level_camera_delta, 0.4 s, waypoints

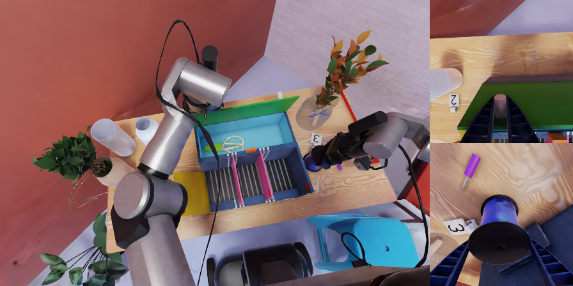R 383 799 256, -14 98 10, -58 0 -81, 88. L -68 621 372, -6 95 32, 99 0 16, 16. Camera 895, -5 93 37, 100 5 0

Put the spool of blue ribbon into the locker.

R501496500500500500460 L500500500500500500494
